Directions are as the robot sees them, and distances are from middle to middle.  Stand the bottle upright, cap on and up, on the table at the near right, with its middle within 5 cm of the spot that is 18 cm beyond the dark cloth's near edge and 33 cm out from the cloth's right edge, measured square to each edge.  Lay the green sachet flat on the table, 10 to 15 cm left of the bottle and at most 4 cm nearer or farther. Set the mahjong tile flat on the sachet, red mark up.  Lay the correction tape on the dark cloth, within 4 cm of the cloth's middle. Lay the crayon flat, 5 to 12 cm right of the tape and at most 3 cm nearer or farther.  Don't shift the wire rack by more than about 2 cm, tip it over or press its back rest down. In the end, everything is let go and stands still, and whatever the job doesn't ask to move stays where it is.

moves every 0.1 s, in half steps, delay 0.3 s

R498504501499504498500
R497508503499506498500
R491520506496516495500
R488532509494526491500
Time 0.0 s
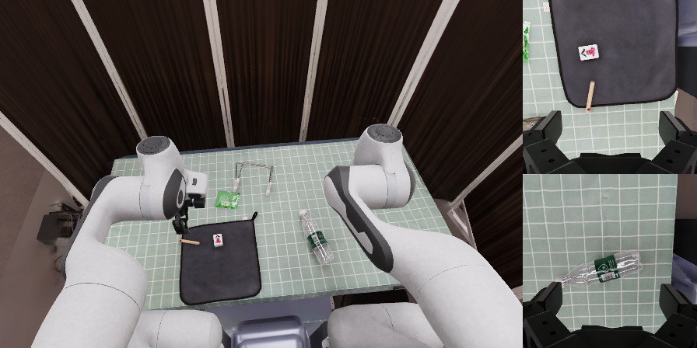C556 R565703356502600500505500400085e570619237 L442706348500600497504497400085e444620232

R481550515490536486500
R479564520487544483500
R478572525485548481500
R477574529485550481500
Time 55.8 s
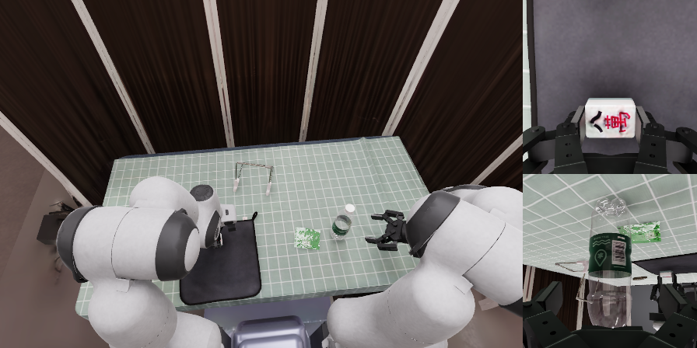C556 R590743358421550536459500409085e584615290 L456766359500600498518499402041e447615291

L580494505501532502490
L577504508499532502490
L582508513499534502490
L595510515499538502490
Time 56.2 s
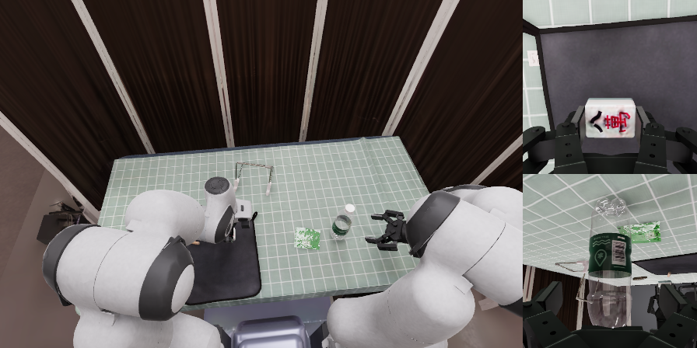C556 R590743358421550536459500409085e584615290 L472758359500600501501501400041e448612282

L581514515497532503490
L587518516497532503490
L590520517497534503490
L600522518497538503490
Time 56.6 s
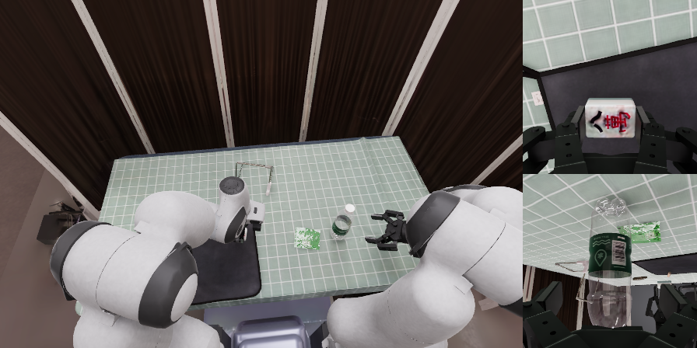C556 R590743358421550536459500409085e584615290 L482756359501600502488502401041e450613282

L583522517497532503490
L590522517497534503490
L592522518497536503490
L602522518499540502490
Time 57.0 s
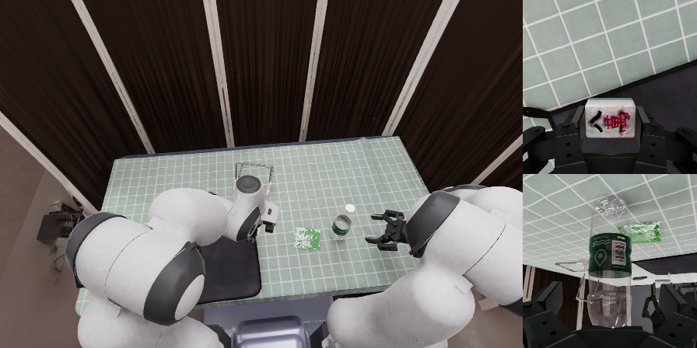C556 R590743358421550536459500409085e584615290 L494756359501600501475501403041e453613285

L585522516499532502490
L589522515499532502490
L593522516499534504490
L604522517499538504490
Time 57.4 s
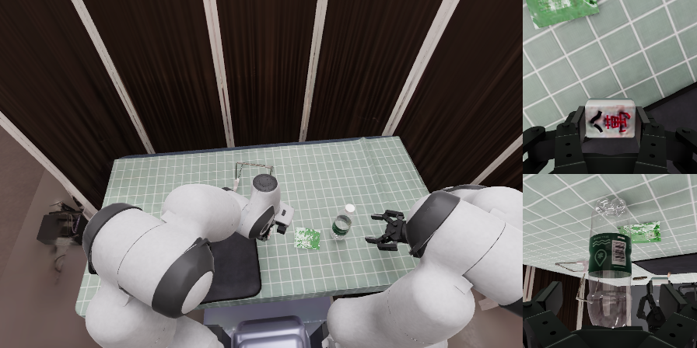C556 R590743358421550536459500409085e584615290 L505756360501600501461502408041e456615289

L589522515499532502490
L593524514497534503490
L595526515497536503490
L606524515499538502490
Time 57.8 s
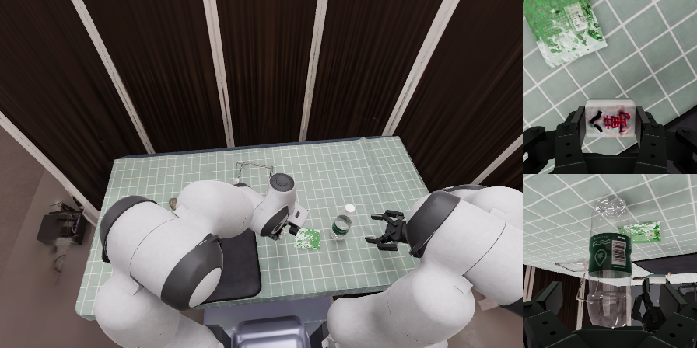C556 R590743358421550536459500409085e584615290 L517756361501600501449502414041e460617293

L591524515499532502490
L589540513499530502490
L580554513499530502490
L576562512499528502490
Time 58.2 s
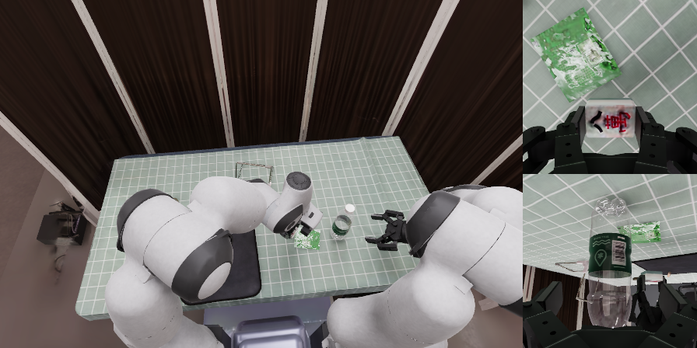C556 R590743358421550536459500409085e584615290 L528756361501600501437501422041e464619297

L572564512499526502490
L559554513499520502490
L547552512501516502490
L534548511500512500490
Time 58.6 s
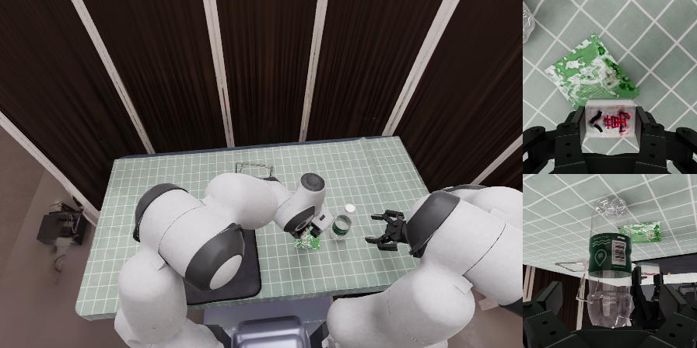C556 R590743358421550536459500409085e584615290 L536760362500600500430500429041e468623302

L527546509502510499490
L524544510502510499490
L524544510504510499490
L524544512504508499490
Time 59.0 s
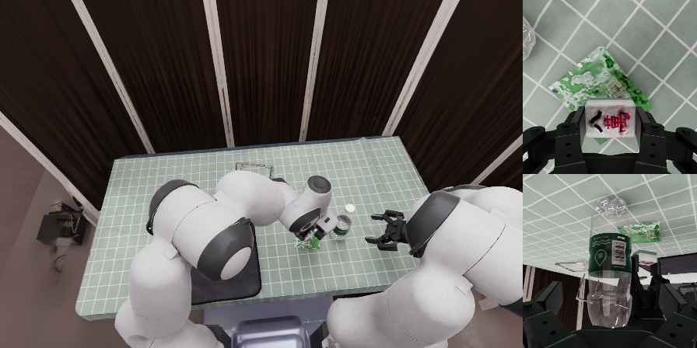C556 R590743358421550536459500409085e584615290 L539765362500600499427499431041e471626306

L524544512504508499490
L525542514504506499490
L525536514504506499490
L525532514504506499490
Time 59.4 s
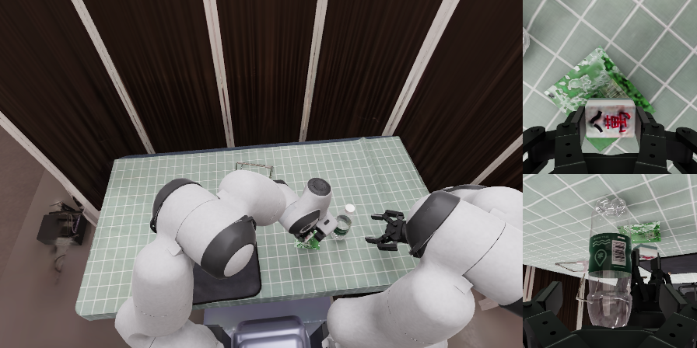C556 R590743358421550536459500409085e584615290 L539768361500600499426499432041e472627307

L524528512504506499490
L524526512504506499490
L522524511504506499490
L522524511504506501490
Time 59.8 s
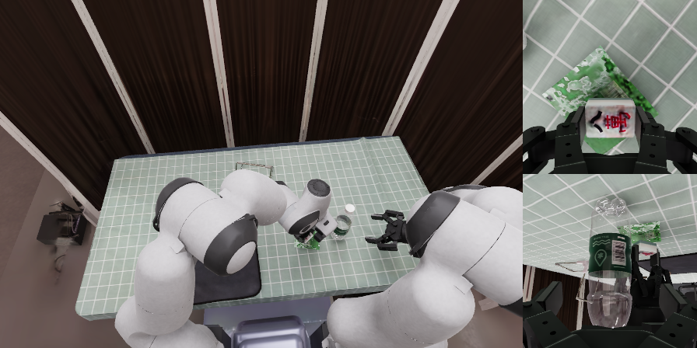C556 R590743358421550536459500409085e584615290 L540769362500600498426499432041e473628309

L519524509
L516518506
L509510504
L503502503
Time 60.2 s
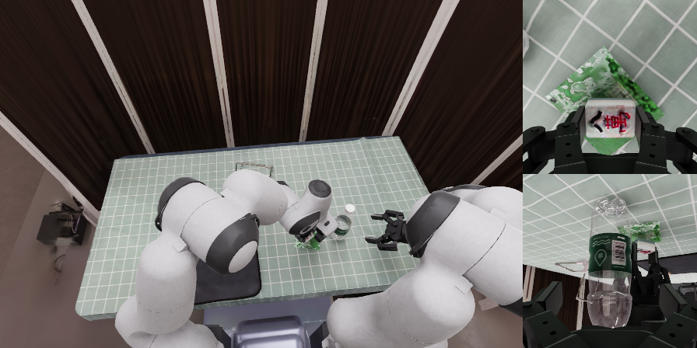C556 R590743358421550536459500409085e584615290 L541771362500600500424500434041e474629310

L499494502
L496496499
L495496497
L495496497
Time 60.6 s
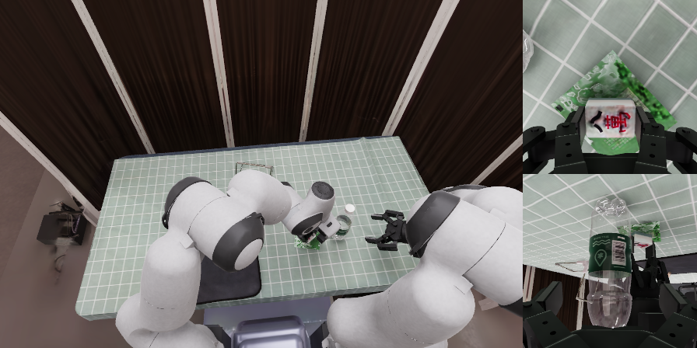C556 R590743358421550536459500409085e584615290 L543773363500600500424500434041e476631311

L495496497
L495496497
L495496497
L495496497
L495496497
L495496497
L495496497
L495496497
L495496497
L495496497
L497496497
L497496497
L498494499
L498496499
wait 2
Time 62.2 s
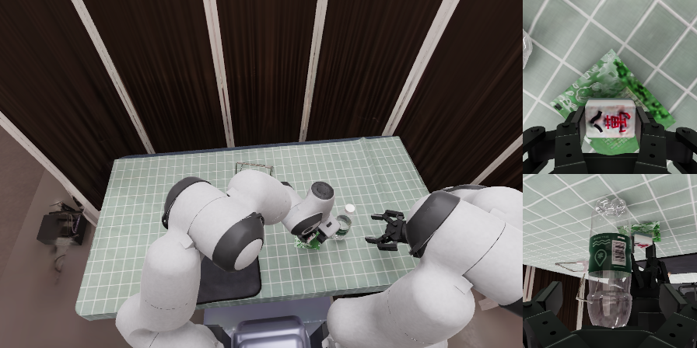C556 R590743358421550536459500409085e584615290 L543773363499600500425500434041e476631311

hold
hold
hold
L501500502499500498524
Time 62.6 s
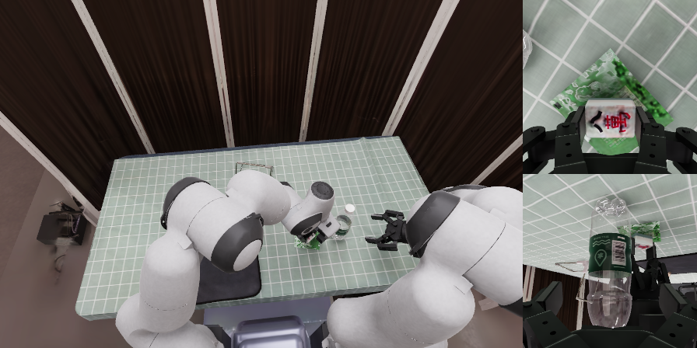C556 R590743358421550536459500409085e584615290 L542772363499600500425500434041e475630310

L501500502499500498524
L502500501499500498524
L502500499499500498519
L504500499499502498506
L504500499
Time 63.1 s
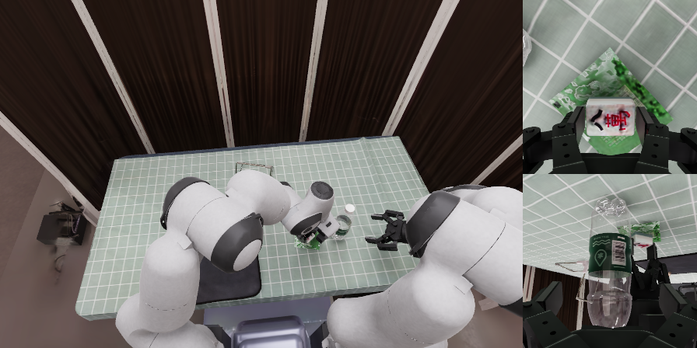C556 R590743358421550536459500409085e584615290 L542772363499600500425500434059e475630310

L504500499
L504500499
hold
hold
hold
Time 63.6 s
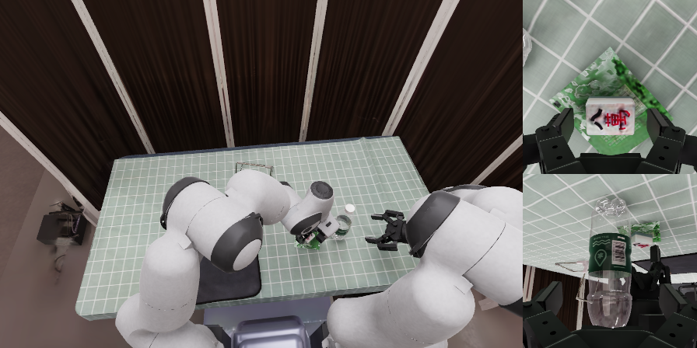C556 R590743358421550536459500409085e584615290 L542772363499600500425500434065e475630311

hold
L498476501
L498450499
L463426508
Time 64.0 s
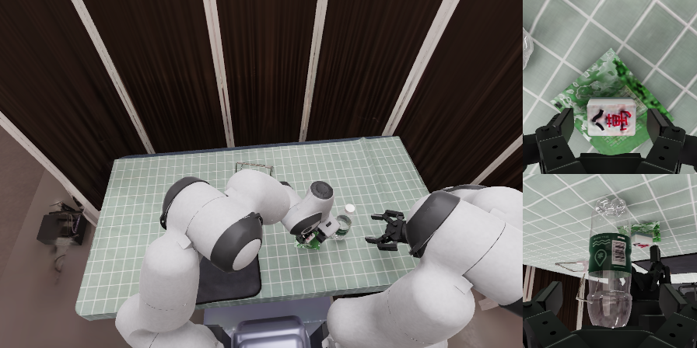C556 R590743358421550536459500409085e584615290 L542772363500600500424500435065e475630310

L425410514499502502500
L399428519497504503500
L387454518
L392478513497504503500
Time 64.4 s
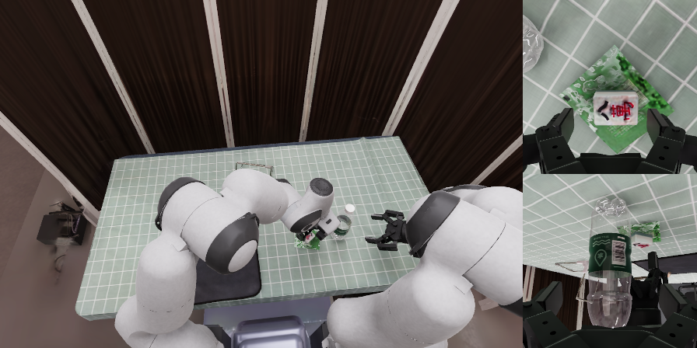C556 R590743358421550536459500409085e584615290 L541765365501600501423502436065e471627308

L425496500
L434500501
L436500507496502499500
L424498517497504497500
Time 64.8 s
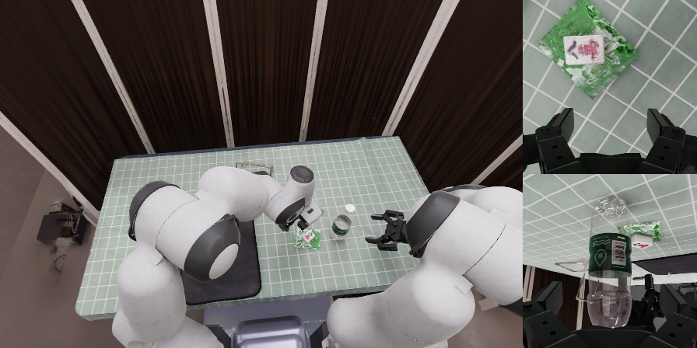C556 R590743358421550536459500409085e584615290 L523759370499600502421500438065e464622303

L438496515
L431494519499502498505
L428494518499502498505
L418494520499502498505
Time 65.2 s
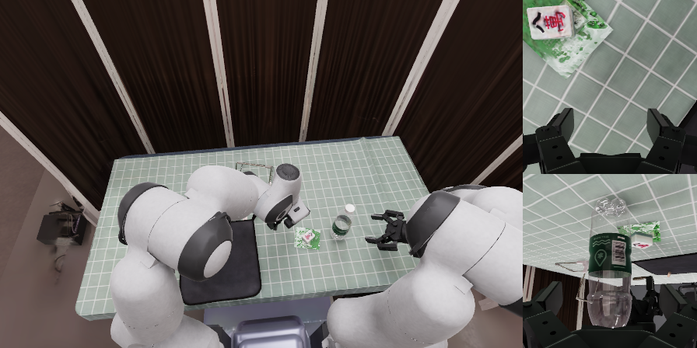C556 R590743358421550536459500409085e584615290 L513760372499600500420499440065e460621302

L438494515
L432494518501500498500
L431494519501502498500
L421494522
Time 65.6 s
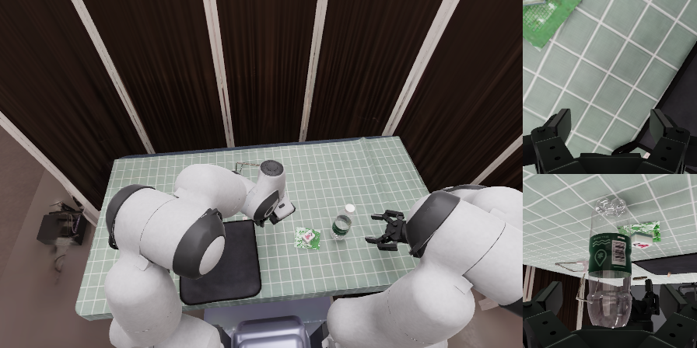C556 R590743358421550536459500409085e584615290 L502760375499600500418499442069e457620302

L438494517
L432494518499502498500
L431494519
L421496523499504498500
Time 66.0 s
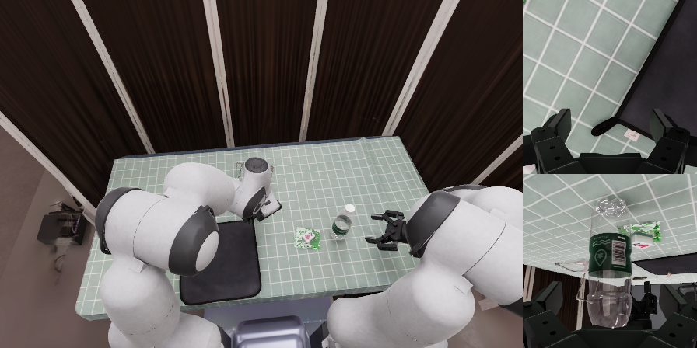C556 R590743358421550536459500409085e584615290 L491760378499600500417499444069e454619301

L438496517
L435496520
L431494521499502498500
L421494523
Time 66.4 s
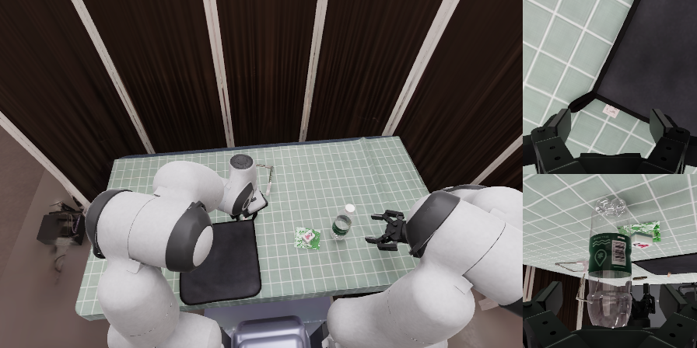C556 R590743358421550536459500409085e584615290 L479760382499600500416499446069e451619302

L439494519499502498500
L435494522
L434494524501502498500
L423494529501504498500
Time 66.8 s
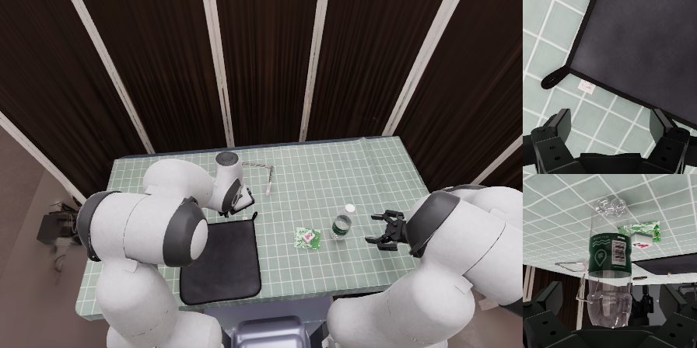C556 R590743358421550536459500409085e584615290 L468761385499600500415499448069e448619302

L440494525
L435496528
L432496533499502496500
L424496539
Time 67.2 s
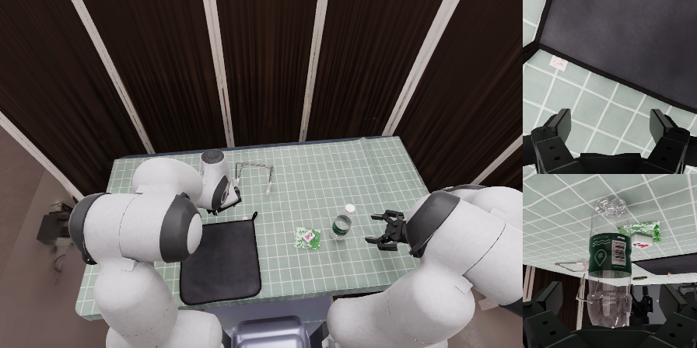C556 R590743358421550536459500409085e584615290 L457760387499600500413499450069e446619302

L441498535499502498500
L435502534
L433508535495504497500
L424510539495504497500
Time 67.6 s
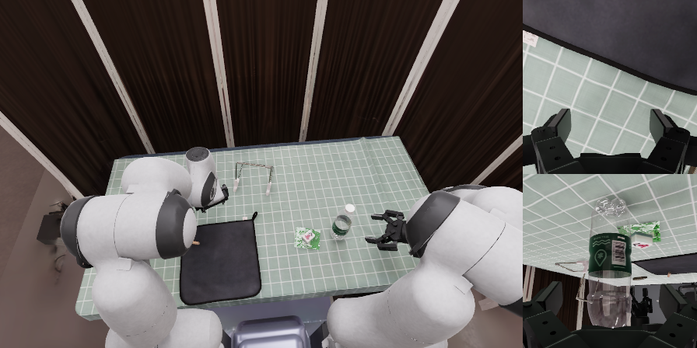C556 R590743358421550536459500409085e584615290 L446759390499600502412500452069e443619303

L439512535495502497500
L434516539495502497500
L432518541495502497500
L421518544493504498500
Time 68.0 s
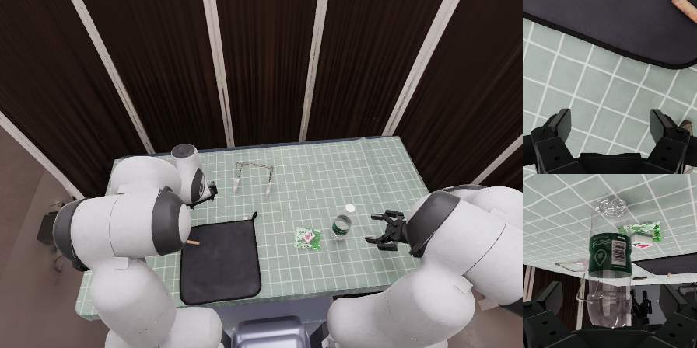C556 R590743358421550536459500409085e584615290 L435758392499600503411500454069e440619303

L438518540493502498500
L432518541493502496500
L432520541495502495500
L432518541495502495500
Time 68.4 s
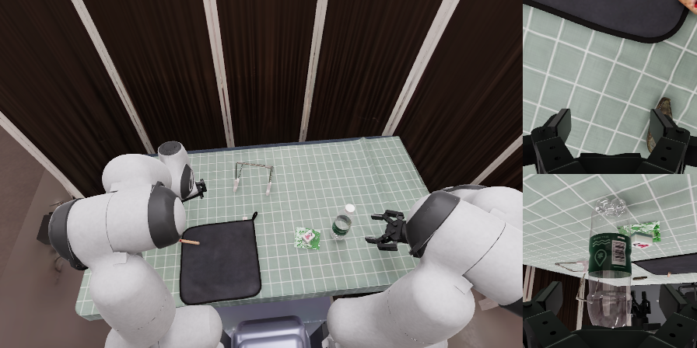C556 R590743358421550536459500409085e584615290 L424758395498600503410500456069e437620305

L436518538495502497500
L445518536495500497500
L457518532495500497500
L467518530495500497500
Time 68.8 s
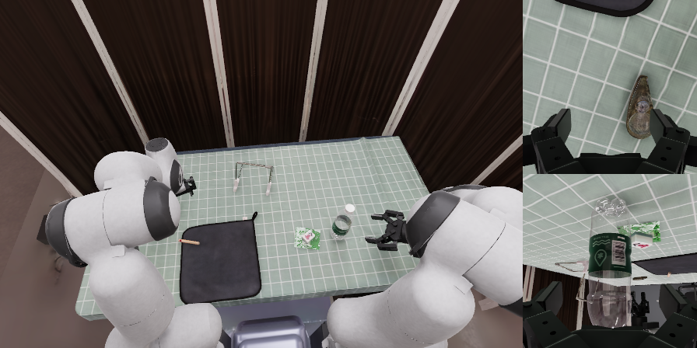C556 R590743358421550536459500409085e584615290 L414758399499600503409500458069e434622308

L472518526495500495500
L476516525495500495500
L480516524495500495500
L482516524495500497500
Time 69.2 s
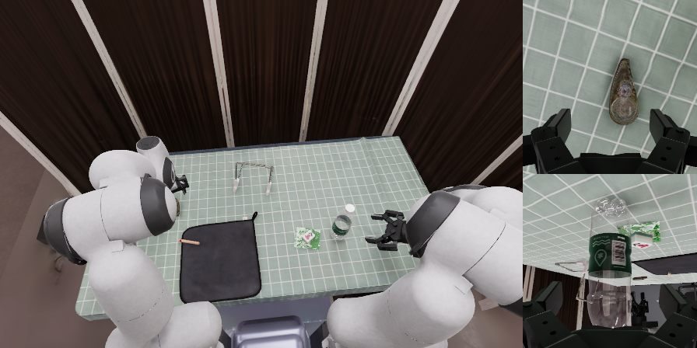C556 R590743358421550536459500409085e584615290 L408758401498600503409500459069e432623310

L481516522495500497500
L479516522495500497500
L482516519495498497500
L486516518495498497500
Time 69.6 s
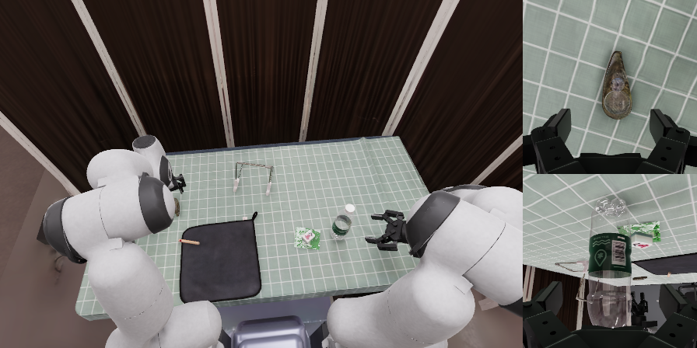C556 R590743358421550536459500409085e584615290 L405759402499600502408500460069e431624311

L490516517495498497500
L494514516495498497500
L496514516495498497500
L496514516495498497500
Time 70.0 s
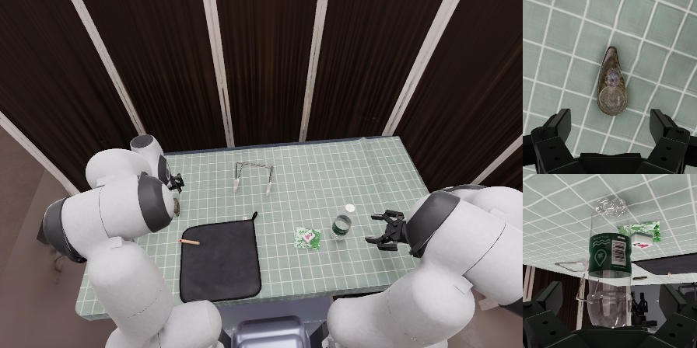C556 R590743358421550536459500409085e584615290 L404759402498600502408500460069e430625312

L496514518
L498510515
L501506510
L504502505
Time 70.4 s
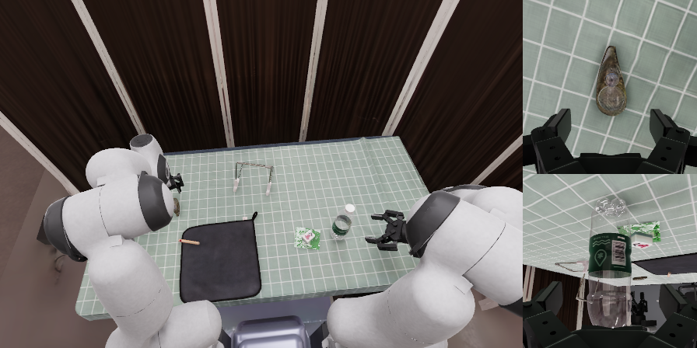C556 R590743358421550536459500409085e584615290 L403760403500600501409500459069e430626313

L504496501
L503494497
L501494496
L500494494
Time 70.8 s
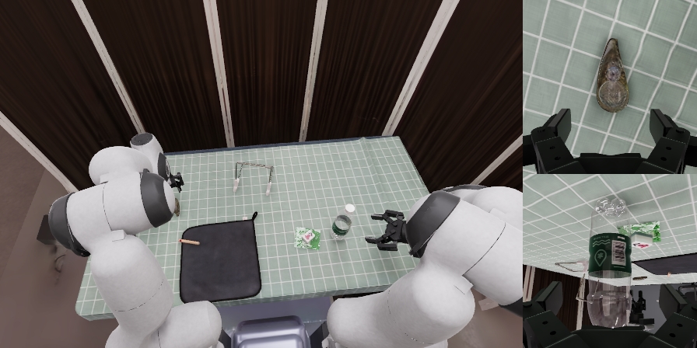C556 R590743358421550536459500409085e584615290 L403761405500600500409500459069e429627315

L500494494
L500494494
L500494494
L500494494
L503494495
L503494495
L502494493
L502496493
L502498493
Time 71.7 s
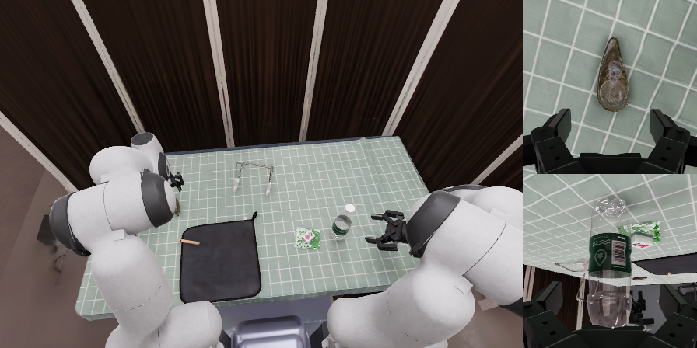C556 R590743358421550536459500409085e584615290 L403761405500600500409500459069e430627315

L501500496
hold
hold
hold
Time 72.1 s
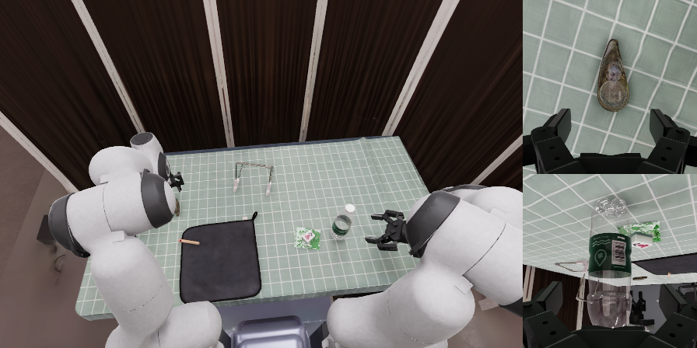C556 R590743358421550536459500409085e584615290 L403760404500600500409500459069e430627314

hold
L499520498
L498538494500496500500
L496554495
L496564501
L494566508
L493564512
